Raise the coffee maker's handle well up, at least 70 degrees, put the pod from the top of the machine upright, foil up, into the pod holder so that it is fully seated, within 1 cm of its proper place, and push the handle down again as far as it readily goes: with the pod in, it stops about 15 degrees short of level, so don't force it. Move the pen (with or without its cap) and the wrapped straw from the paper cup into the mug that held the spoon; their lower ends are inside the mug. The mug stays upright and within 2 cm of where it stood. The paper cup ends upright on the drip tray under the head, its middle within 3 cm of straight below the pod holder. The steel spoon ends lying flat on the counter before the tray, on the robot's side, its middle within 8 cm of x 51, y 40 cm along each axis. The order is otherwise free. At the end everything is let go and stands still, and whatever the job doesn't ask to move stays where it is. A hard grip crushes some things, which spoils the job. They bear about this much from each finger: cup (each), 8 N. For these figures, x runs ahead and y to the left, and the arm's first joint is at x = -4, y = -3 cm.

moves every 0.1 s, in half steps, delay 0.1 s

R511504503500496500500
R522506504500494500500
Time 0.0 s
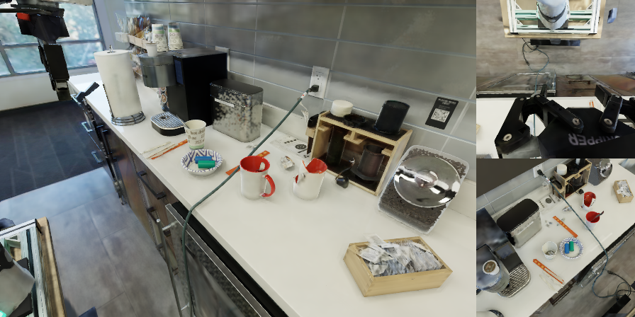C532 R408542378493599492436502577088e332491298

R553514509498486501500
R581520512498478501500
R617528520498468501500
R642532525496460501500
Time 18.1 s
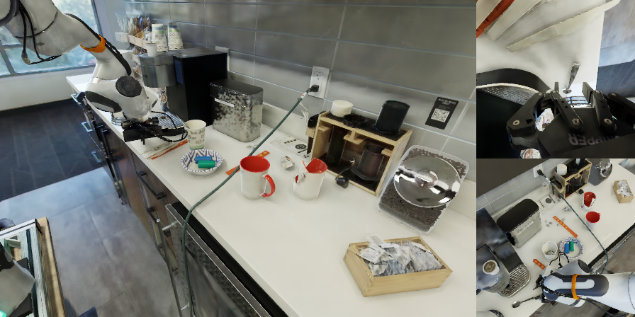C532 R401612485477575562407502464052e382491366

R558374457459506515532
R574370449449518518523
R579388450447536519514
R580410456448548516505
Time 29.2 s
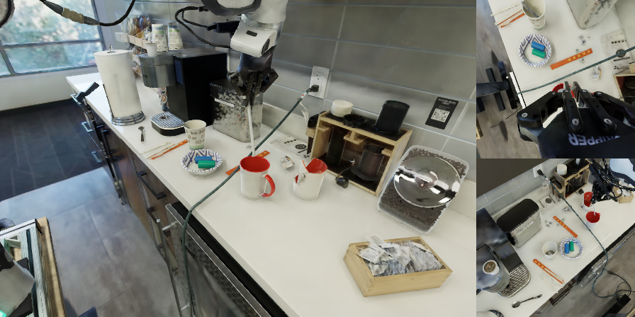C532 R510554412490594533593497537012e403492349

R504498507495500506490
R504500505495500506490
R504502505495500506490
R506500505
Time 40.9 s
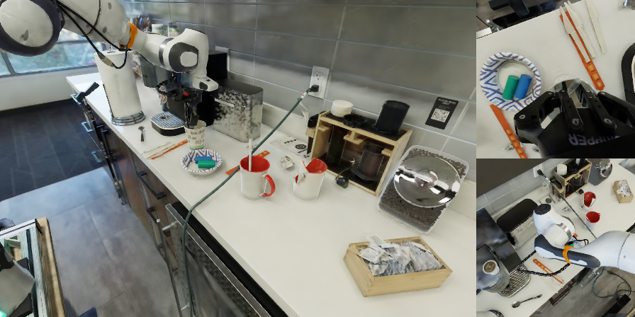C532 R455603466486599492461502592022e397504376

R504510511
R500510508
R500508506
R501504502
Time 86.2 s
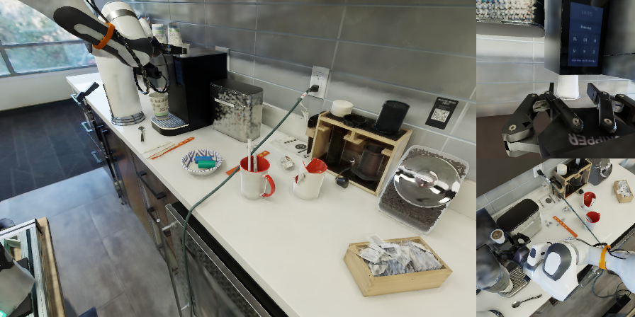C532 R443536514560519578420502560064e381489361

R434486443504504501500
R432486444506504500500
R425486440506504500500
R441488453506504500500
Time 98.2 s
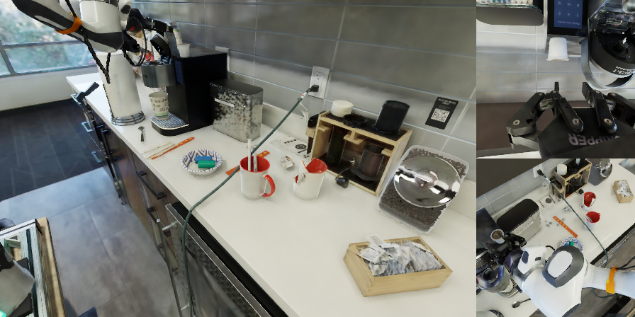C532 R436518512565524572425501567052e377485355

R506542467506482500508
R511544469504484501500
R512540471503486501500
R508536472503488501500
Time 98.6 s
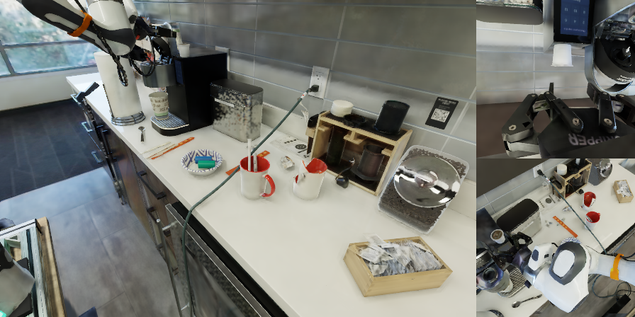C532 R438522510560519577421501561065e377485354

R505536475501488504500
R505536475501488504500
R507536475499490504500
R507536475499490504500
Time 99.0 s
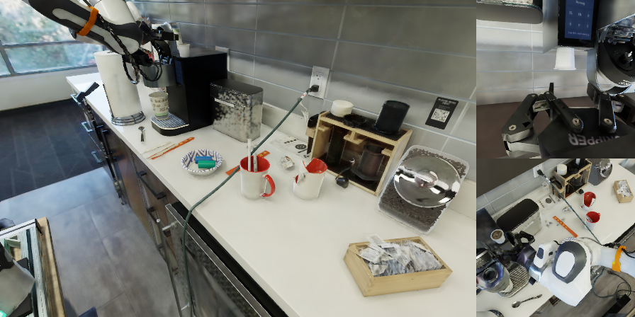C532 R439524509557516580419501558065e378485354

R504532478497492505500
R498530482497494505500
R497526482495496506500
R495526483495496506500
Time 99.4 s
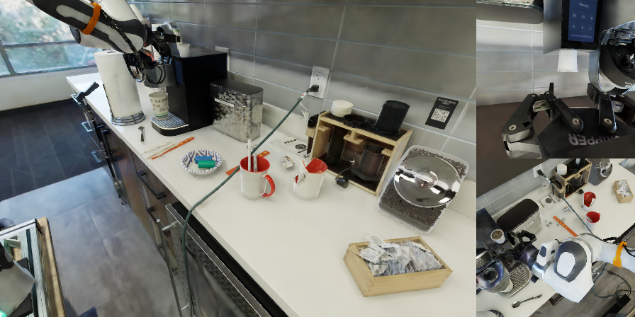C532 R440525508556515581418501557065e378485353

R495526483495496506500
R495526483495496506500
R499520484497496505500
R502510487
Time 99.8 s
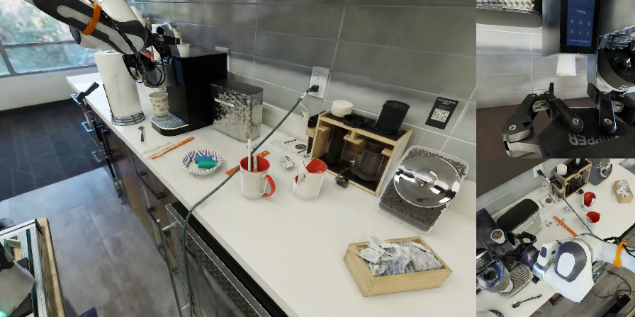C532 R440527508555516582417500556065e378485353

R501502489
R500498494
R497498499
hold
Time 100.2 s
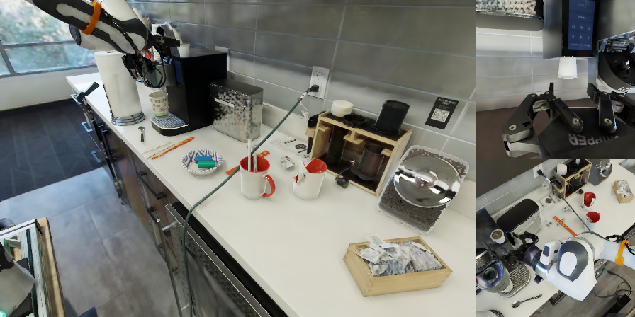C532 R440528506554517582416500555065e378484353

hold
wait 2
R508522518
R516544533499504498500
R525554545
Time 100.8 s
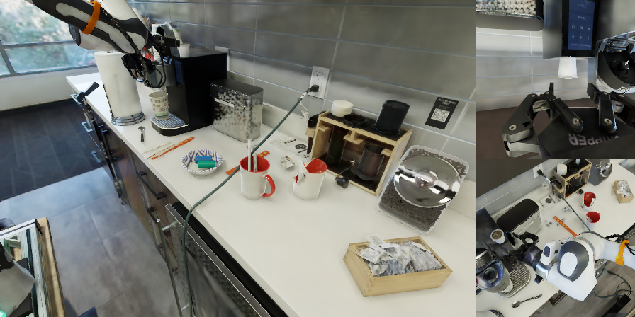C532 R440529506554518582416500555065e378484353

R529552554
R529538560
R528522562
R529510564
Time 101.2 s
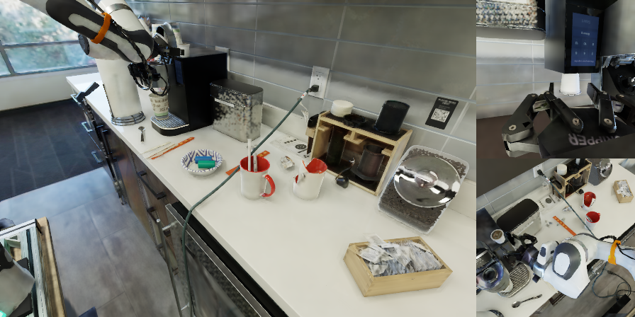C532 R443537509555519581417500556065e381487357

R529504564
R529504564
R529504564
R521504554
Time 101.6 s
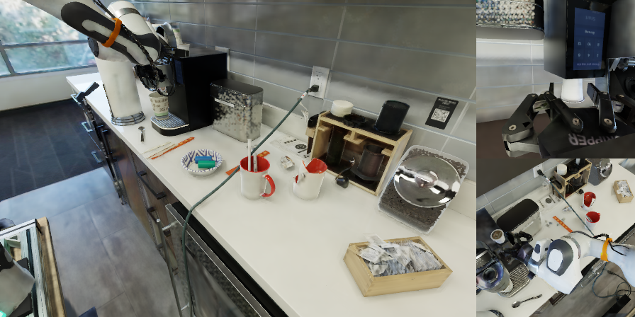C532 R447538514555519581417499556065e385490362

R514504544
R509502535
R505500528
R503500522501500497480
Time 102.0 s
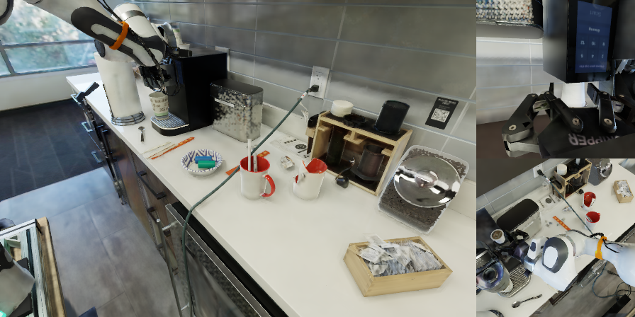C532 R449539518555518581417500556065e387492365

R502500514500502500480
R504500507500502500483
R503500501500502500492
hold
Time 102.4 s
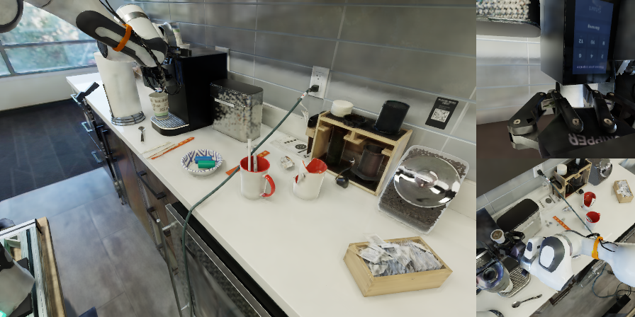C532 R449539521555517582417500556044e388494367

R501500496
R501500496
R501500496
R501500496
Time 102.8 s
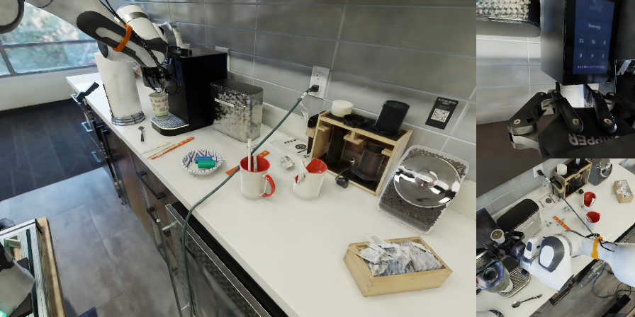C532 R449539521555517581417500556044e388494367

R499500496
R499500496
R499492496
R499486496
R498478494
R498470494
R499464496
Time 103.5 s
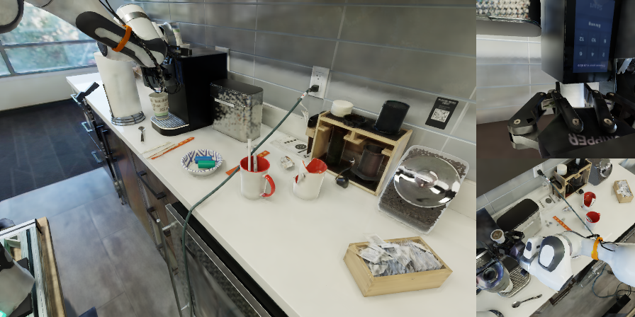C532 R449538521556517581418500557044e388494367

R499462496
R499458496
R498454494
R496466495
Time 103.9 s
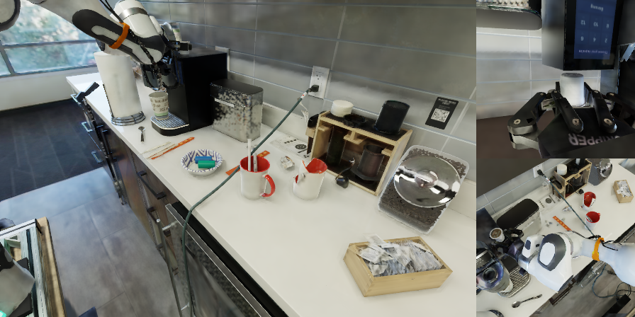C532 R450533521557516580418500558044e387493366

R496478495
R498490494
R498496494
R498496494
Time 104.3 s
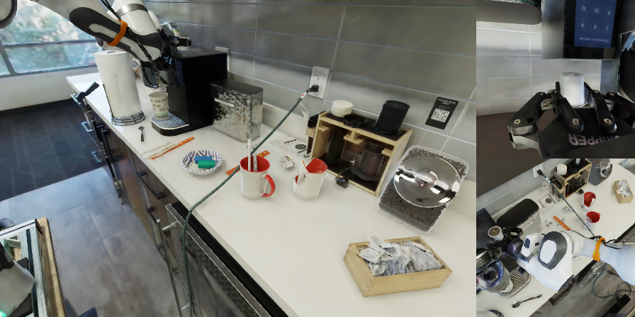C532 R449530521557516580418501558044e387492366

R499494496
R499494496
R497496499
hold
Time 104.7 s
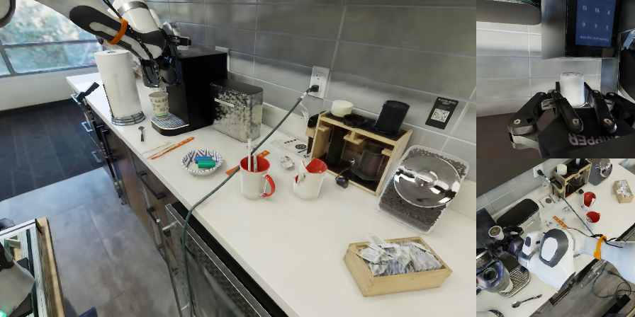C532 R449529520556517581418500557044e387492365

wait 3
R479502479
R459502456
R442502436
R431500419
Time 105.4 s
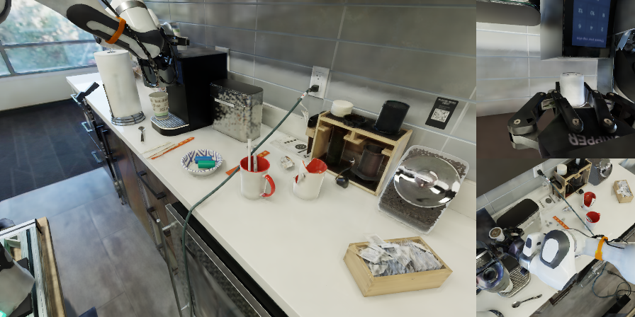C532 R447529519555518582417501556044e385491363

R427498408
R428498405504504499500
R424502413505508496500
R417504423506510494500
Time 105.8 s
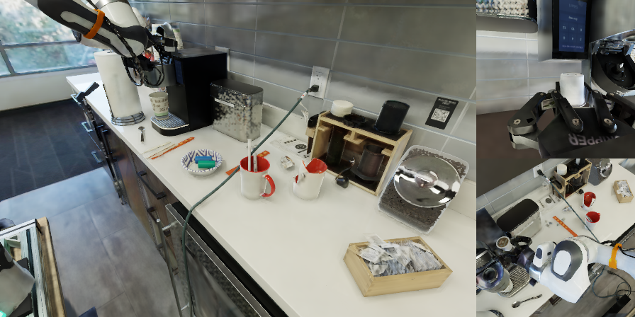C532 R436529510554520582416500555044e379485355

R418508433507512496500
R421516468507518496500
R429520499505522496500
R434526523505524494500
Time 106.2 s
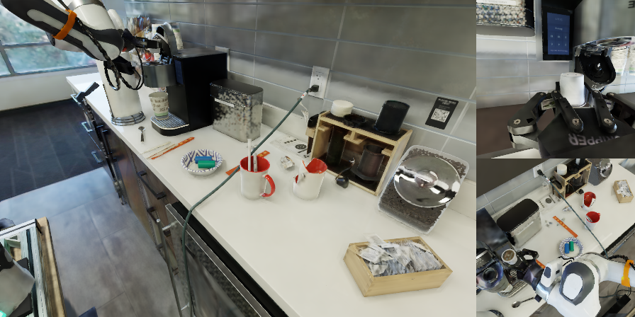C532 R424530504557518580419499558044e372482348

R440530544503524495500
R446534557503524495500
R456532560501522496500
R465528570503520495500
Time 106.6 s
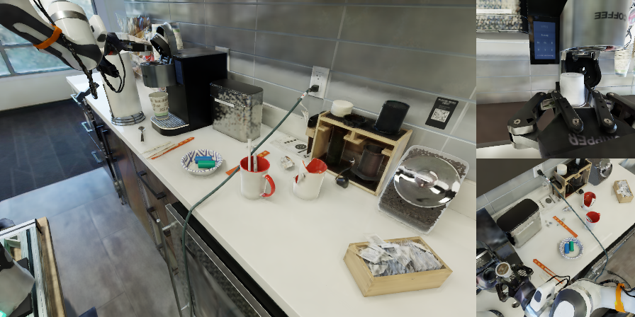C532 R413533509566516574425499567044e370483352

R471526576503518495500
R492524574503516497500
R506524572501512497500
R522520562502510499500
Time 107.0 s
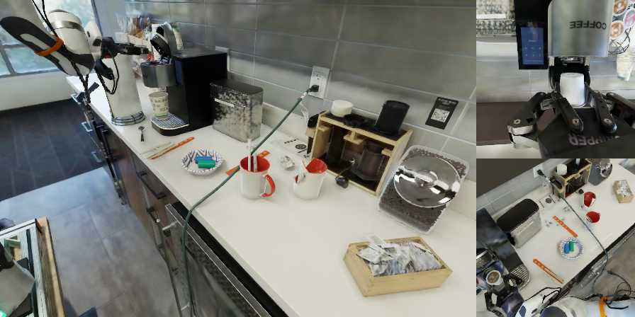C532 R408537517571515569430500572044e372487361

R529514552502508499500
R528510542503506497500
R525506534503504497500
R524504528
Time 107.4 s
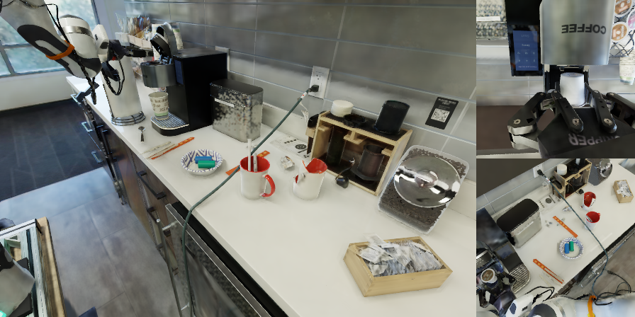C532 R411541523572516567432500573044e374491368

R523500526
R520500525
R518500524
R519500526
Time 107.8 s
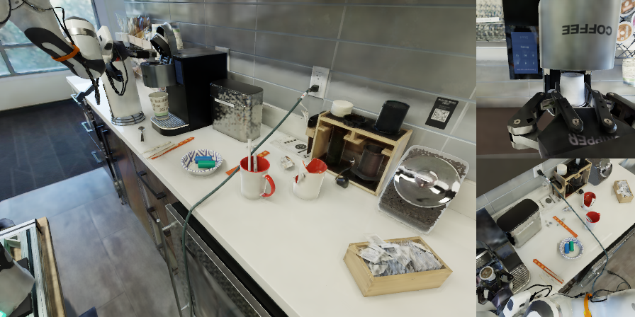C532 R413542525573516566433500574044e376492370

R516500524
R513498521503500495500
R509496516
R507494515503500495500
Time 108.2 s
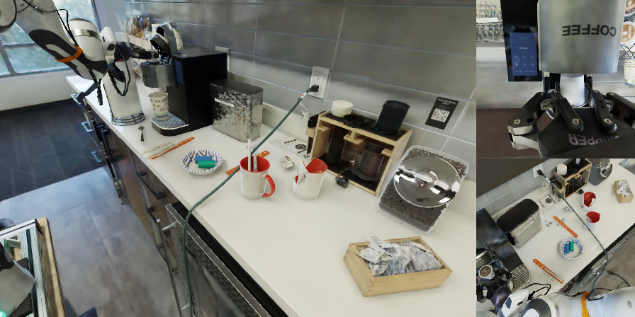C532 R415543527573516566433500574044e376494372

R506494513503500495500
R506494513
R505496511
R504498507
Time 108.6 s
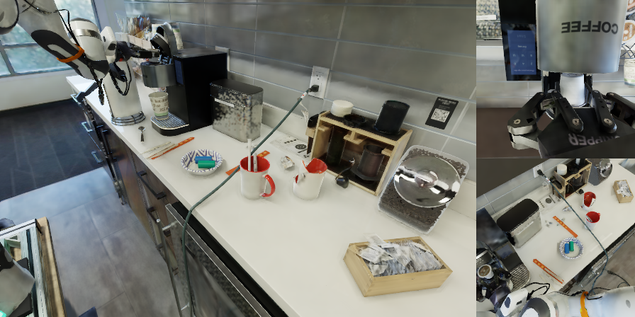C532 R415542528573515567433500574044e377494373

hold
hold
hold
hold
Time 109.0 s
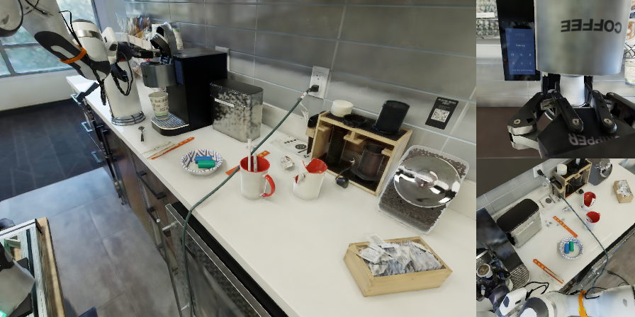C532 R416542529573514566433501574044e377495374

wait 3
R500504500
R501508502
R501514504
R501518504
R501522504
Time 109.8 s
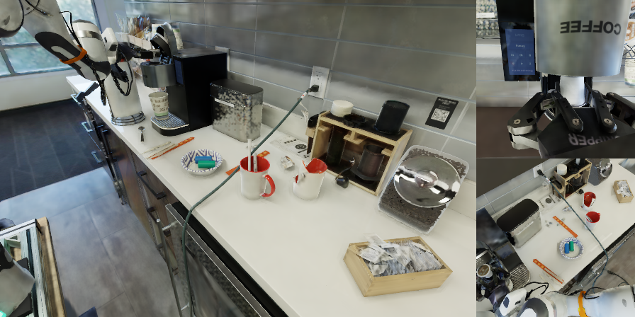C532 R416543529574514566433501574044e377495374

R501522502
R501518502
R498516501
R498518501
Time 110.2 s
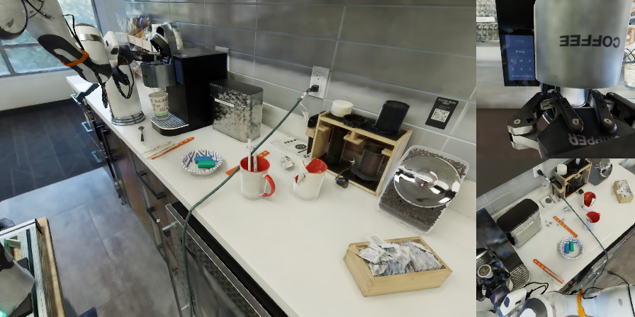C532 R416546529574514566433501574044e378496375

R497514499
R497510499
R497506499
R497504499
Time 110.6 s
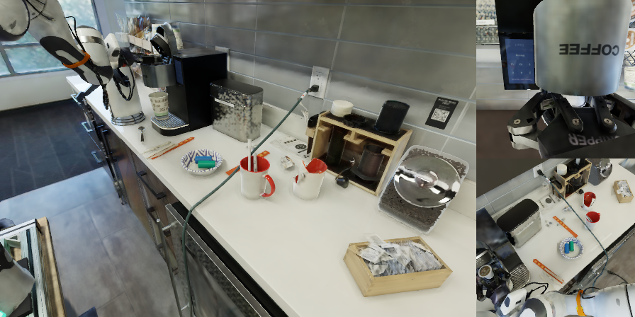C532 R416547529574514566433501574044e378497376

R497502499
R497502497
R497502497
R497502497
R497502497
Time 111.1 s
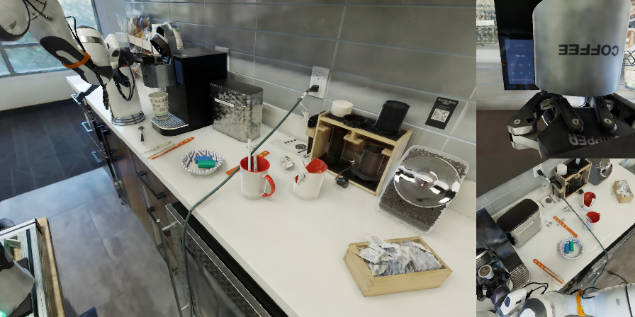C532 R416547529573514566433500574044e378497376

R497502497
hold
hold
hold
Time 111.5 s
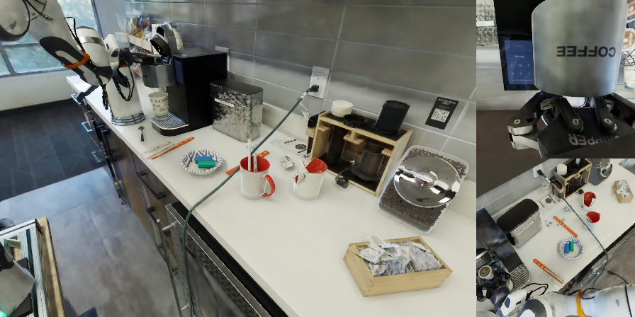C532 R416548529573514566433500574044e378497376

hold
hold
hold
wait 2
R499498498500500500516
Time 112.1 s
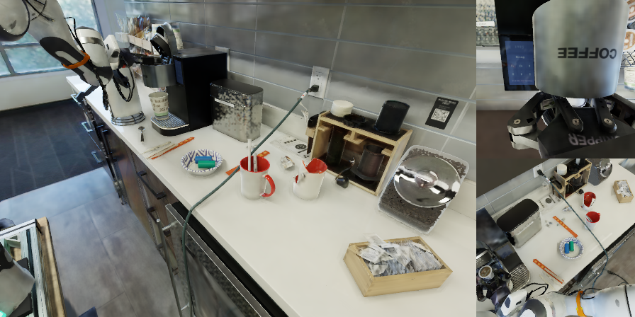C532 R416548529574514566433500574044e378497376

R499498498500500500516
R499498498500500500513
R499498498500500500505
hold
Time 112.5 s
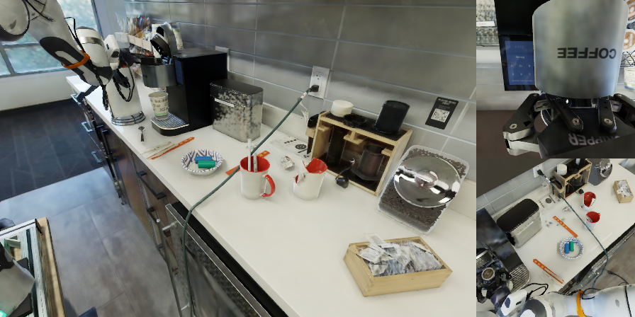C532 R416548529574514566433500574060e378497376

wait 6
R491494490
R479488481
R471482474
R467478468499500503500
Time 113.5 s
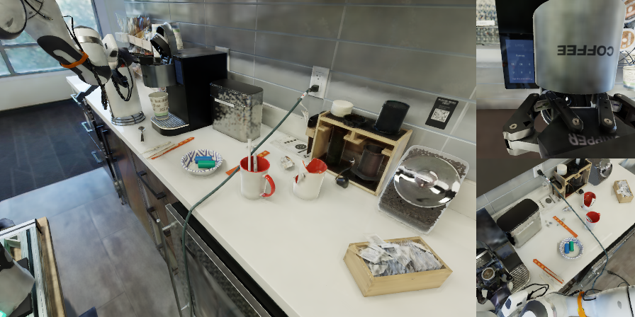C532 R414547528573514567433501574061e377495374

R471468467495498510500
R473458467490496516500
R472442471484490524500
R471428474478486530500
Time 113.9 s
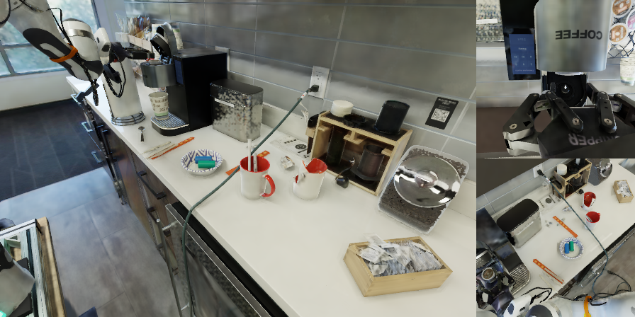C532 R410541524572517567432498573061e375492369

R473416473475482533500
R469408476475478535500
R475432487482482524500
R483460499490486514500
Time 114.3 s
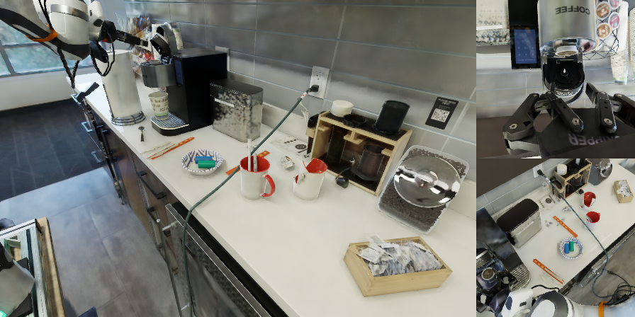C532 R406529519564535568429494570061e373487360

R488490510494490508500
R492510513494492506500
R494512514495492506500
R494508514495492506500
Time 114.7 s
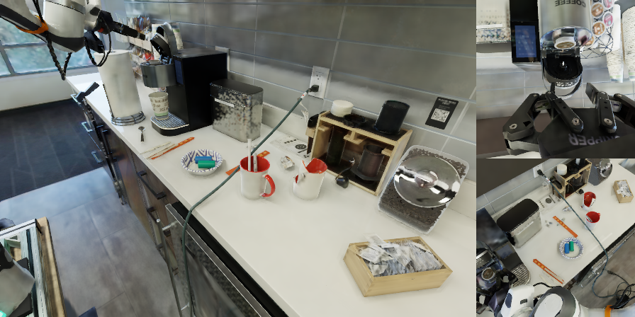C532 R405525518561538569427494568061e372485357

R496506514497494503500
R498502513
R499498511
R499496511
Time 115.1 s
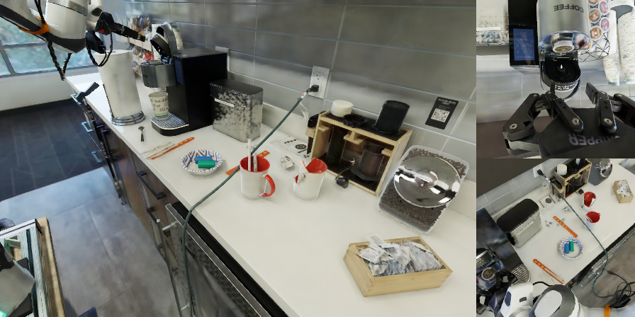C532 R405526519559540570425494566061e373485358

R500494508
R500496506
hold
hold
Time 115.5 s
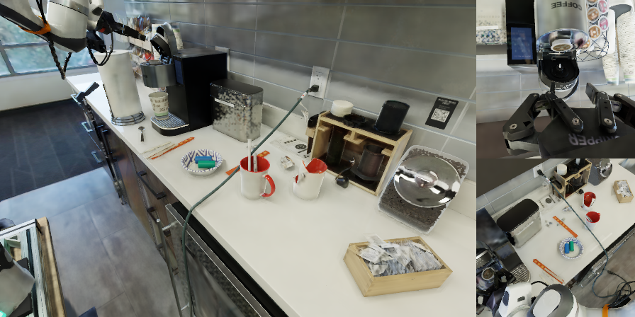C532 R405526520558540570425494566061e373486358

hold
hold
hold
R513458507501494504460
R525416513501486510460
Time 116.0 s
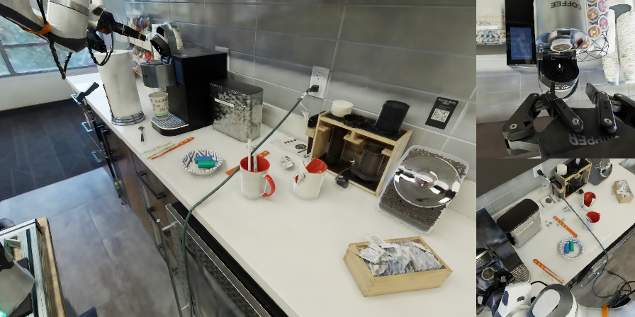C532 R405526520558541571425493566059e374486359

R550394533502480514460
R573388544504478513460
R579424557503482510462
R576464568500484508471
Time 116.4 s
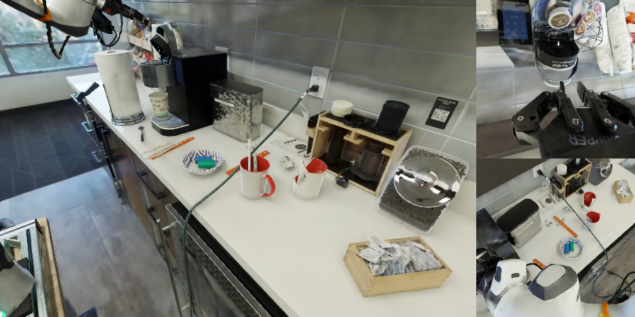C532 R412510524549544575420487559025e377487359

R568494577500486508480
R566506582501488510490
R568506583501488510500
R567502582503488510500
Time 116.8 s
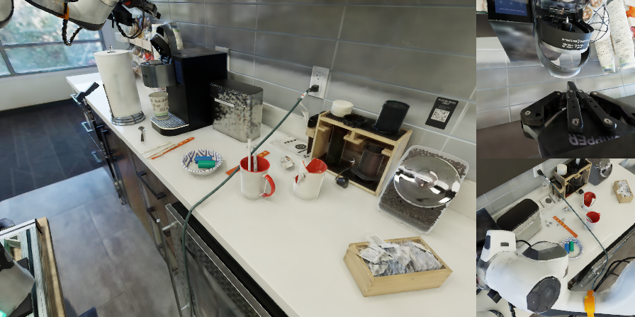C532 R424508532542546578417484554000e384492367

R547500563502492506500
R524500543501494504500
R503510530496498508500
R490520522492498513500
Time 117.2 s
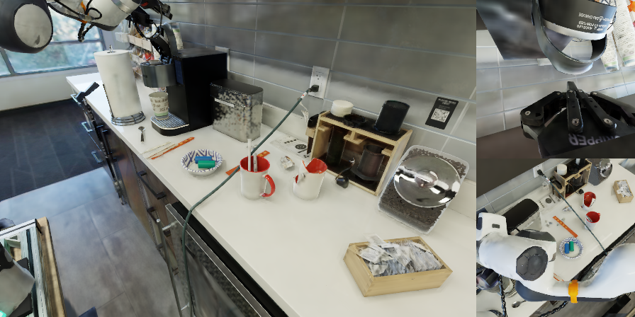C532 R432508540538546580416481550000e390500375

R487530519486500515500
R489538518482500516500
R489542518483500518500
R490542520483500518500
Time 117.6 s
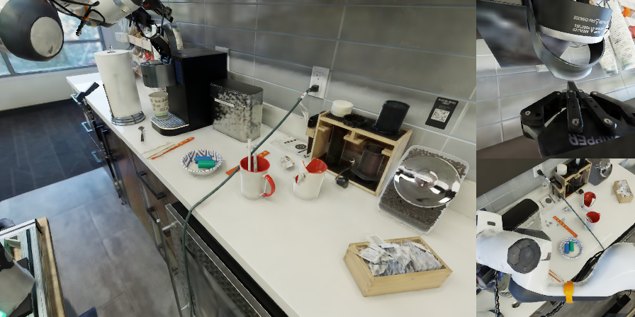C532 R431512542534553578417478551000e392503378

R489532518487500512500
R486520515490500507500
R477516501489504505500
R467518489485506505500
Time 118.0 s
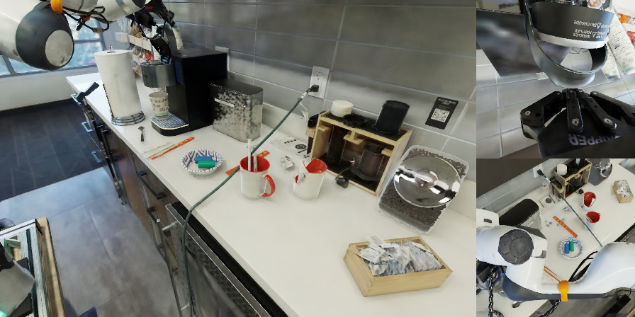C532 R432516544530558576418475552000e393507381

R460520479483508505500
R452522473482510503500
R448524468485510500500
R446524462487512498500
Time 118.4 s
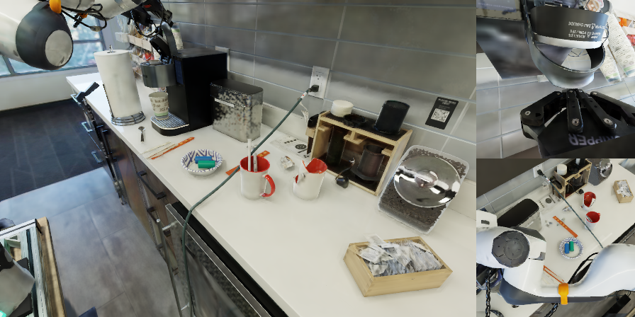C532 R430516543531561573419476554000e392507382

R447526450487514493500
R447528439489516491500
R443532426491518484500
R438536415494520481500
